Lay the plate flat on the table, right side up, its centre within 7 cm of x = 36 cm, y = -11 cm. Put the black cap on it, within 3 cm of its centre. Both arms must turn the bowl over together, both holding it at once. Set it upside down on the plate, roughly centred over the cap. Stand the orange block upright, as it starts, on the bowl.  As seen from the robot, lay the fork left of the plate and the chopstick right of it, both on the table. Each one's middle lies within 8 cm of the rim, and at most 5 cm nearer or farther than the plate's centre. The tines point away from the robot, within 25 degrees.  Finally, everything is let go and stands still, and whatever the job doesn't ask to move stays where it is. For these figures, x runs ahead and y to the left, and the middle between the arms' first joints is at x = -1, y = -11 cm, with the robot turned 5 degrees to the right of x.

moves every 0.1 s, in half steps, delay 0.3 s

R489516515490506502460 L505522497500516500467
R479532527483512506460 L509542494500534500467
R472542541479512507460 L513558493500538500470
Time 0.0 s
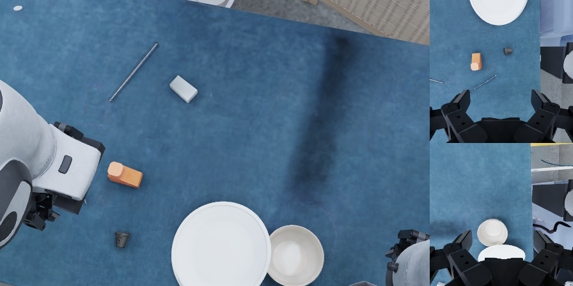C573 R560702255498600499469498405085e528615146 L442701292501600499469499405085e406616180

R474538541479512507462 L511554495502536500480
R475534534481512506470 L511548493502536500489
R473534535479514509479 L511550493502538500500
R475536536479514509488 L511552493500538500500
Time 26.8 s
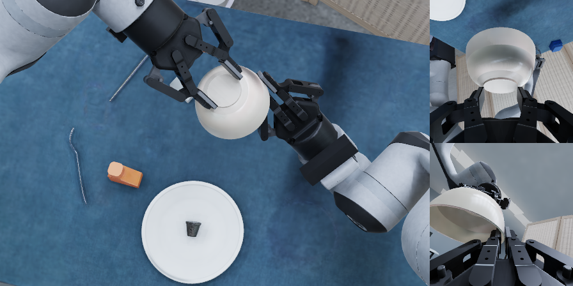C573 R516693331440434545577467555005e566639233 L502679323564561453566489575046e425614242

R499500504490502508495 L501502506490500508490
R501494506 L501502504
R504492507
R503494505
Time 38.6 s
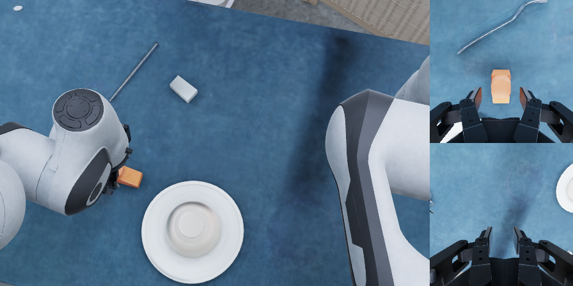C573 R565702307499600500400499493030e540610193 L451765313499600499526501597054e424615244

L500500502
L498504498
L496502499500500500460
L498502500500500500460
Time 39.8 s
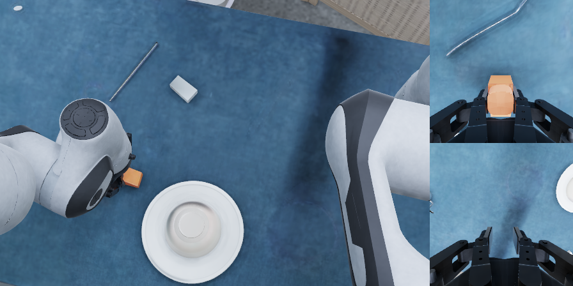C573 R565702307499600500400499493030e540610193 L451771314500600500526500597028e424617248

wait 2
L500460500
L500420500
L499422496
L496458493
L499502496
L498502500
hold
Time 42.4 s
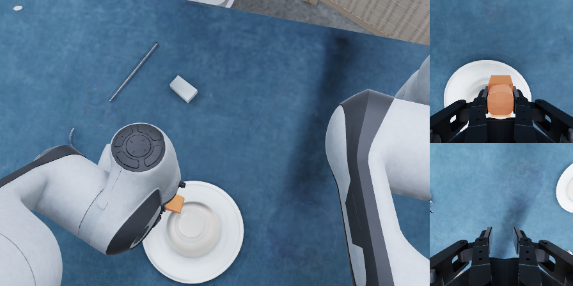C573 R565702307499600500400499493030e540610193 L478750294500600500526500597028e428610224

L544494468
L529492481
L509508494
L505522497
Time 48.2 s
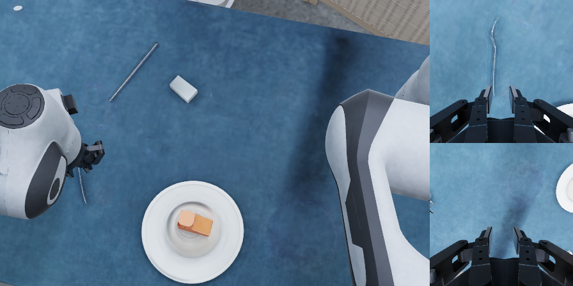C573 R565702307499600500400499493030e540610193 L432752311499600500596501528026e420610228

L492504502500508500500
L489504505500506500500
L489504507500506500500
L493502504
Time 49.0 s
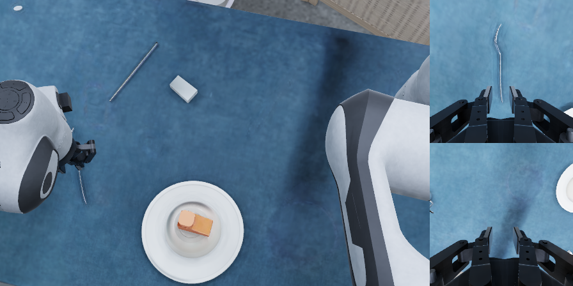C573 R565702307499600500400499493030e540610193 L429753313499600500598501522026e420611232

L498524517
L493548534502498498500
L486564546
L489542531
L494538520
L498550517500498500500
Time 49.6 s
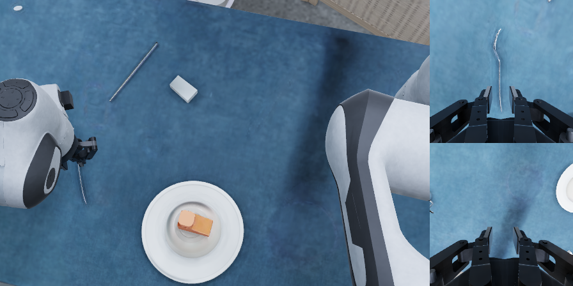C573 R565702307499600500400499493030e540610193 L427762319500600500597500522026e420613240

L497554513
L498534509
L500502502
L500500500
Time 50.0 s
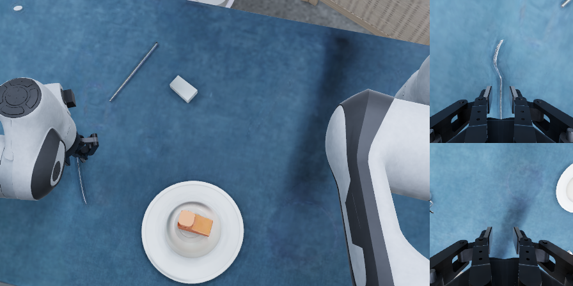C573 R565702307499600500400499493030e540610193 L426772322500600500597500523026e421618251

L500502498498500500475
L500502498498500500475
L500500500500500500478
L500500502500500500487
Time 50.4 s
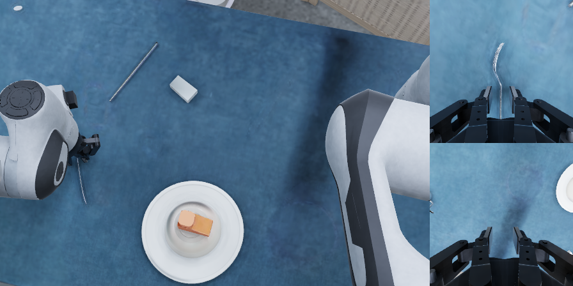C573 R565702307499600500400499493030e540610193 L426773322500600500597500523022e421620254

hold
hold
hold
hold
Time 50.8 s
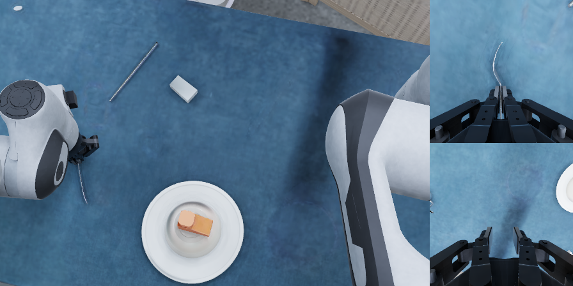C573 R565702307499600500400499493030e540610193 L426773322500600500597500523003e421619254

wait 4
L500462498
L500422498
L500418500
L499452496
L499498496
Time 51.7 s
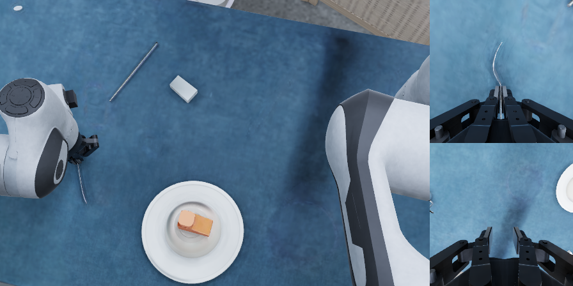C573 R565702307499600500400499493030e540610193 L426766323500600500597500523003e421618251

hold
L501494504
L498494502
L500496500
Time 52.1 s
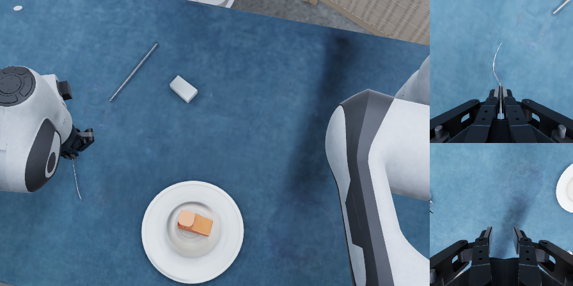C573 R565702307499600500400499493030e540610193 L426761322500600499597500523003e420614244

hold
hold
hold
hold
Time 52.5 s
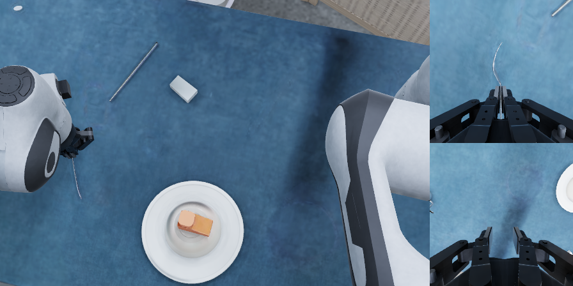C573 R565702307499600500400499493030e540610193 L426760322500600500597500523003e420614243

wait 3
L520502479500510500497
L542504460500520500497
L558506446500522500497
L536504467502514500497
L530504471502514500497
L539504463500520500497
L556506446500524500497
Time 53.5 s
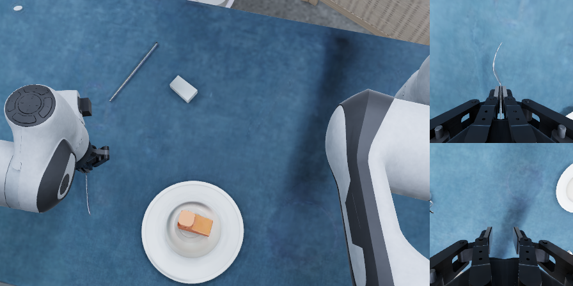C573 R565702307499600500400499493030e540610193 L436761313500600500600500509003e422613239

L538502467500514500497
L530506469500514500497
L537510465500518500497
L548512456500518500497
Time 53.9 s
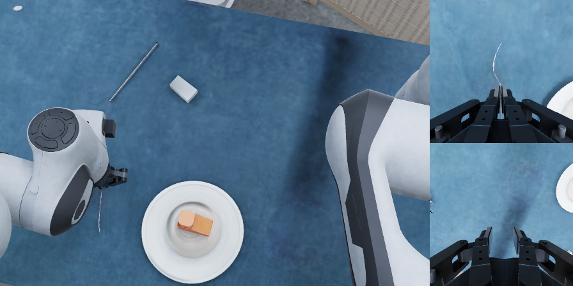C573 R565702307499600500400499493030e540610193 L444762305500600500600500495003e424612236

L538508467502514500497
L515502486500508500497
L507512494
L503522497
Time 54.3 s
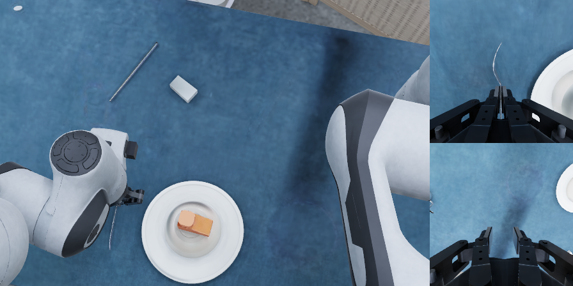C573 R565702307499600500400499493030e540610193 L452764298500600500598500483003e425612235

L505528497500502500497
L506524499
L504516501
L502508502
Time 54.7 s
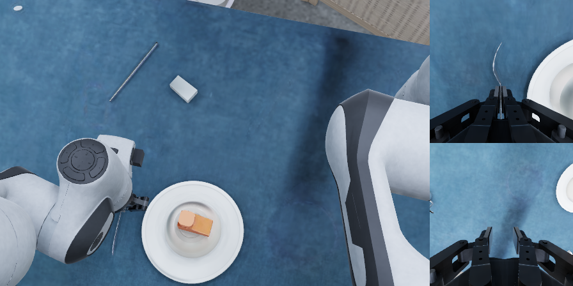C573 R565702307499600500400499493030e540610193 L453768296500600500598500481003e426612237

L503510503
L503514503
L502516502
L500512502
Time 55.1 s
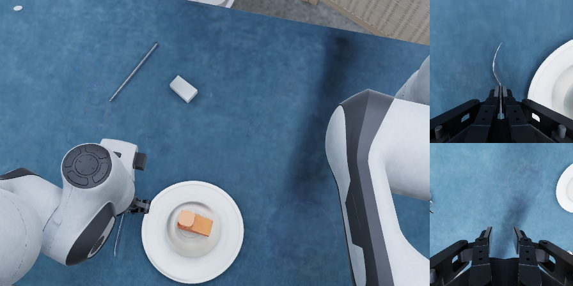C573 R565702307499600500400499493030e540610193 L453770296499600500598500481003e427614240

L501506504
L503504503500502500521
L502504502500502500521
L502504502500500500519
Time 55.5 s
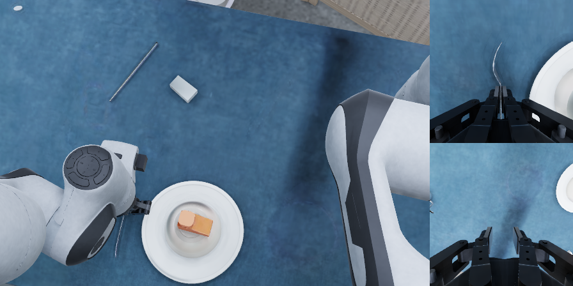C573 R565702307499600500400499493030e540610193 L453772296499600500598500481004e428615242

L500502502500500500510
hold
hold
hold
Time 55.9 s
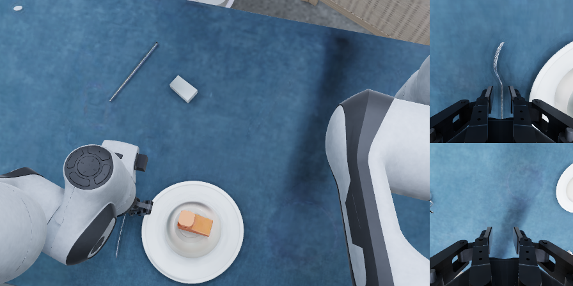C573 R565702307499600500400499493030e540610193 L453772296499600500598501480024e428615243

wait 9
L500462510
L501424520500504500500
L498428544500508500500
L497468558498508500500
L497504570498508498500
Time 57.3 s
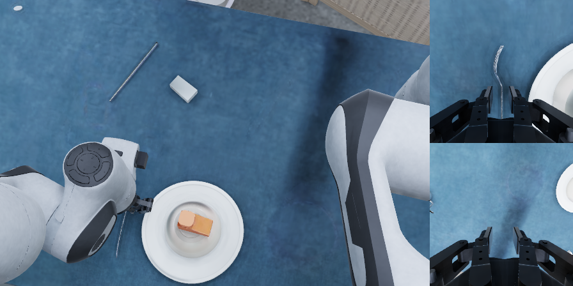C573 R565702307499600500400499493030e540610193 L453765299500600501598501479024e427614241

L498502548498506500500
L498488544498506500500
L497488552498510500500
L496492575500510500500
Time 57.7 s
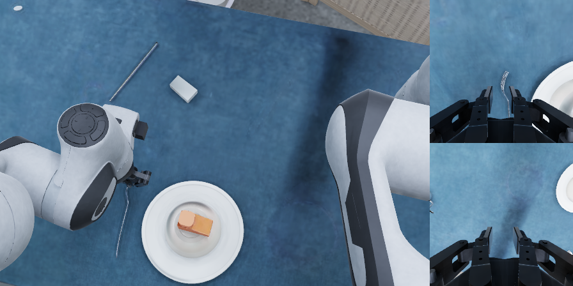C573 R565702307499600500400499493030e540610193 L453761312500600500596500472024e426614240

L497498550498506500500
L499496543498506500500
L500490553500510500500
L496488575500510500500
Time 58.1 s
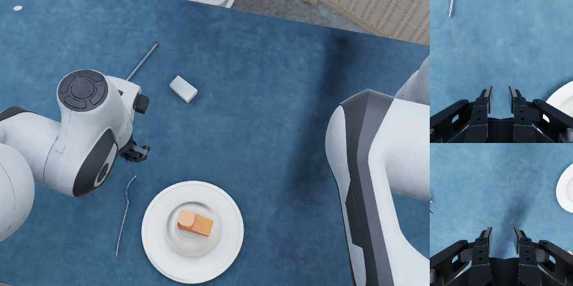C573 R565702307499600500400499493030e540610193 L452760324500600500594500466024e426616246

L496496548498506500500
L500496545498506500500
L500492553498508500500
L498490574498510500500
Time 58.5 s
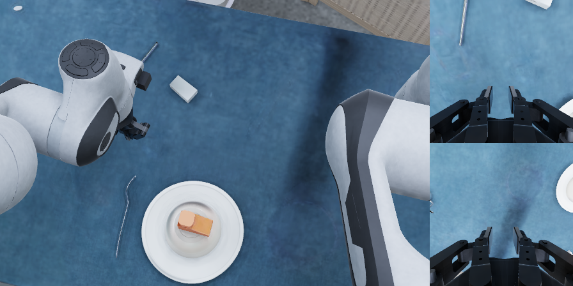C573 R565702307499600500400499493030e540610193 L452758336500600500592500461024e426619252

L497496550498508500500
L500496545500506500500
L499492551500508500500
L497488568500510500500
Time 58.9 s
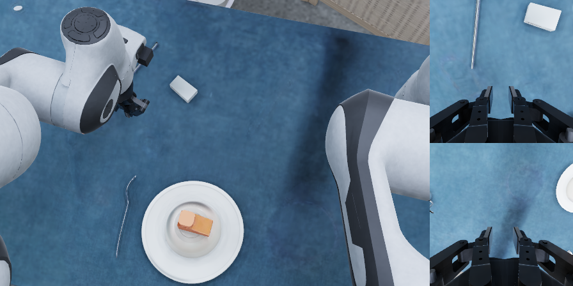C573 R565702307499600500400499493030e540610193 L452757347499600500590501456024e427622258

L497494550498506500500
L500496535498504498500
L502494528498506498500
L501494531
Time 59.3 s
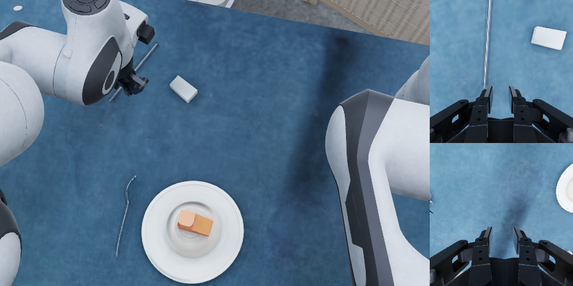C573 R565702307499600500400499493030e540610193 L451756358499600501587501451024e427626263

L501496524500502498500
L504496518
L501496514498502500500
L503496512
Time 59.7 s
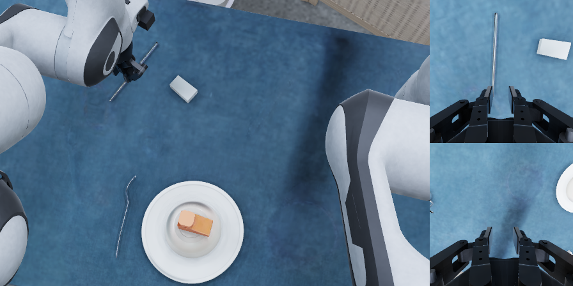C573 R565702307499600500400499493030e540610193 L451755364499600500585501448024e427629267

L501496514500502500500
L501496514
L500498510500502498500
L499500506
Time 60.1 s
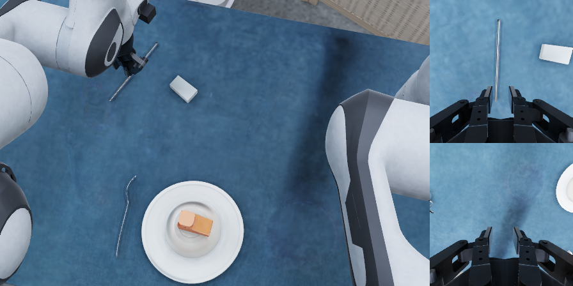C573 R565702307499600500400499493030e540610193 L451754367499600500584501446024e427631268

hold
L504496499
L504496499
L503496497
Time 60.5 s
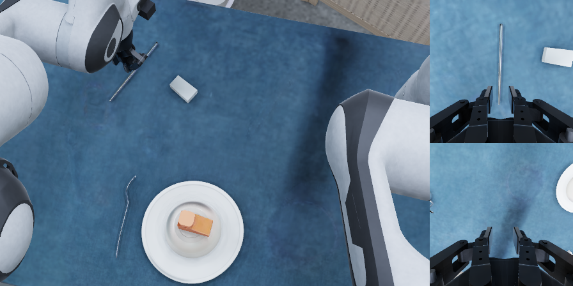C573 R565702307499600500400499493030e540610193 L451755369499600500584501446024e427632269

hold
hold
hold
hold
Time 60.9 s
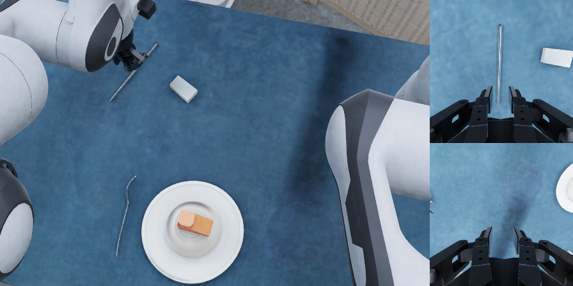C573 R565702307499600500400499493030e540610193 L451754369500600500584500446024e427632269

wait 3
L505528511500502500500
L509556523500504500500
L512576534500506500500
L508550527
L504536516
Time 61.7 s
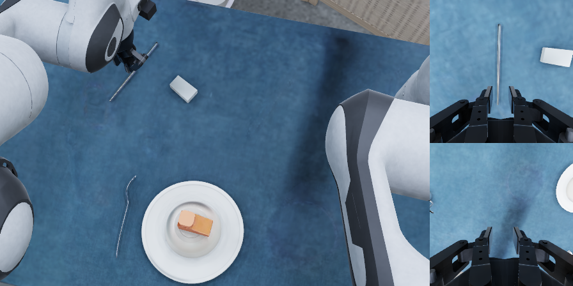C573 R565702307499600500400499493030e540610193 L452759370500600499583499445024e427634271

L502542508
L501548506
L500532508
L497502507
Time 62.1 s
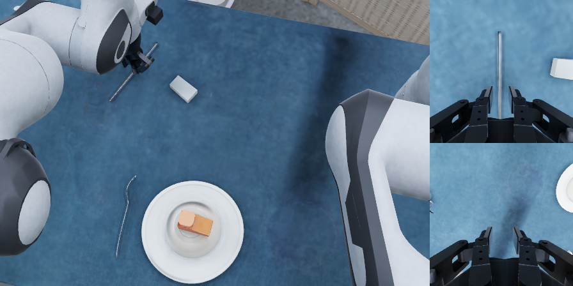C573 R565702307499600500400499493030e540610193 L453769373501600499582499443024e428641277

L498504502
L498506500500502502476
L498504502500502502476
L499502504500500502479
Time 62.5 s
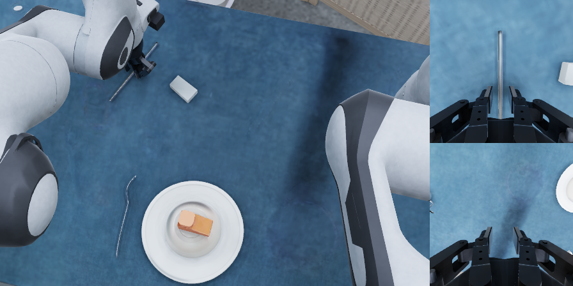C573 R565702307499600500400499493030e540610193 L453773373501600499582499443022e429644279

L499502504500500502489
L500502502500500502494
L500502500500500502494
L500502500500500502494
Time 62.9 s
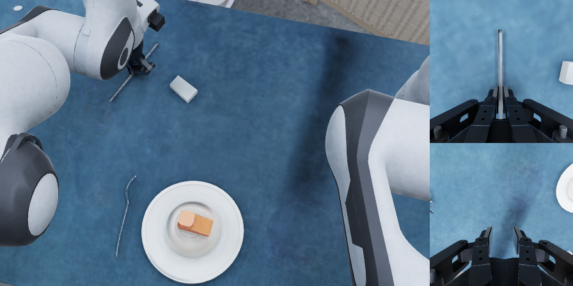C573 R565702307499600500400499493030e540610193 L453773373500600499582499443006e429644279

hold
hold
hold
hold
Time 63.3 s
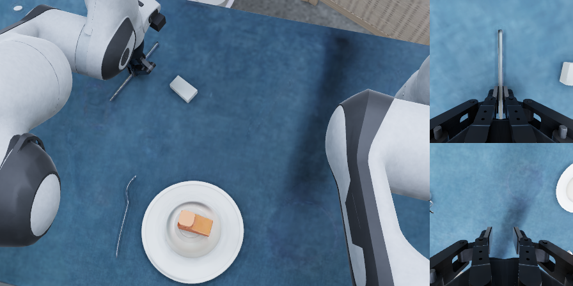C573 R565702307499600500400499493030e540610193 L453773374499600500582500443006e429643279

L500462500
L500422500
L500418498
L501450494
L503498495
L502504500
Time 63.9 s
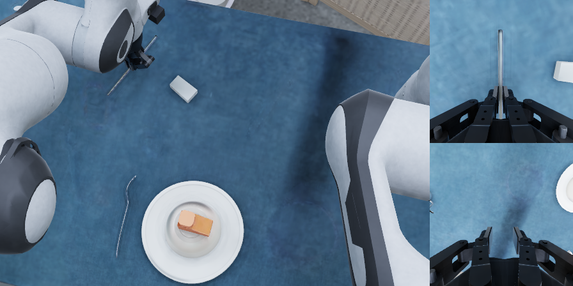C573 R565702307499600500400499493030e540610193 L453761374499600500582501443006e429640277

L502494502
L502492502
L502494500
L502494500
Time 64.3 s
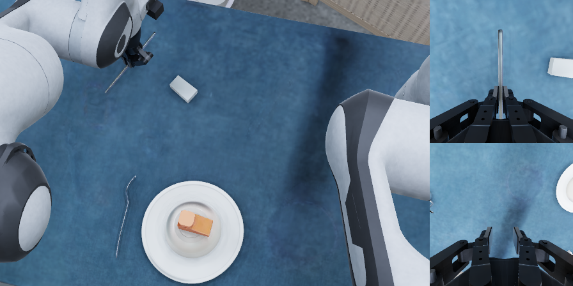C573 R565702307499600500400499493030e540610193 L453762374499600500582501443006e429638275

L502496498
hold
hold
hold
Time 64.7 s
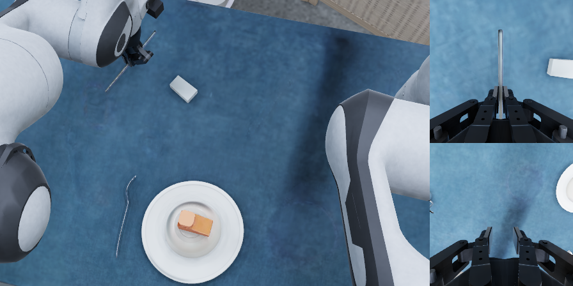C573 R565702307499600500400499493030e540610193 L453761374499600500582501443006e429638275

hold
L521464475500496500494
L540428448500492500494
L547418436500494500494
L537440445500494500494
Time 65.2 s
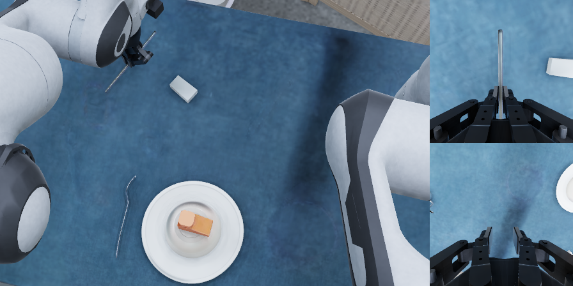C573 R565702307499600500400499493030e540610193 L456757371500600500583500444006e429634270

L530476452500492500494
L536482449500494500494
L543476445502494500494
L525484464
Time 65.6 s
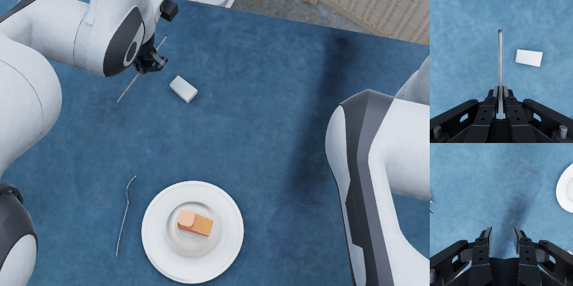C573 R565702307499600500400499493030e540610193 L463746360499600499585500448006e430626261

L523494464500494500494
L531500456500492500494
L546496442500494500494
L532494460
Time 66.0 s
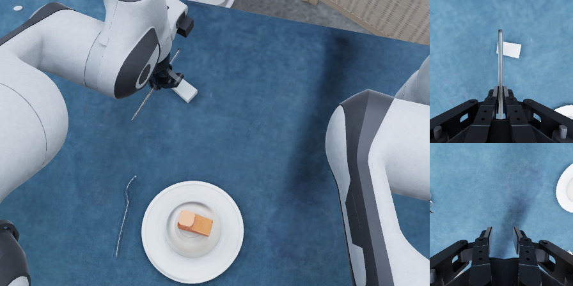C573 R565702307499600500400499493030e540610193 L470743351500600500587500451006e432621254

L525500466502494500494
L530504458502492500494
L546504438500494500494
L532498458
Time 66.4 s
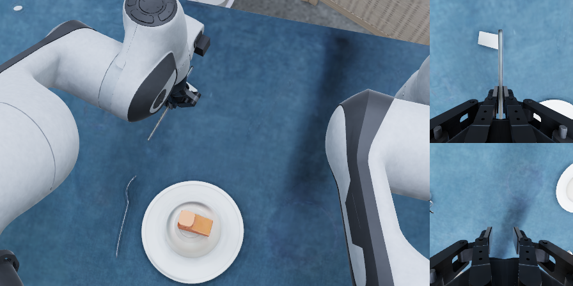C573 R565702307499600500400499493030e540610193 L477742342500600499589500455006e433619249

L524500468502494500494
L530504458502492500494
L546504440500492500494
L534500460
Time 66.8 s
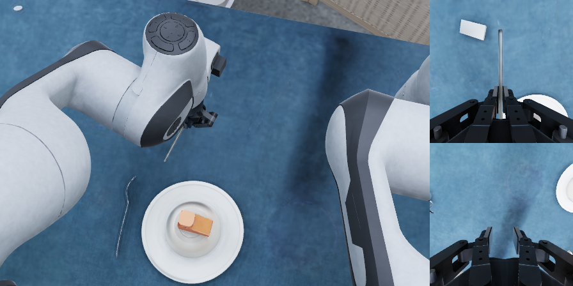C573 R565702307499600500400499493030e540610193 L485742330500600500591500459006e434617245

L525498468502496500494
L529502457502494502494
L546502438500492502494
L532500460
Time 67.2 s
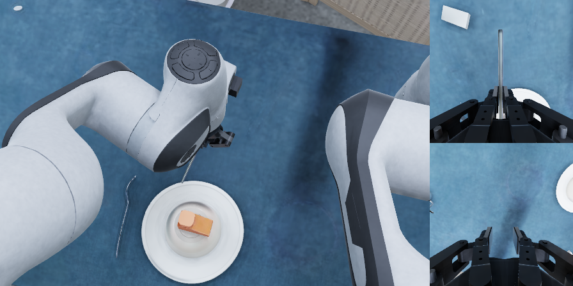C573 R565702307499600500400499493030e540610193 L492743323500600499593500462006e435615241

L524502470502496500494
L528504459502494500494
L546504438502492500494
L532500460
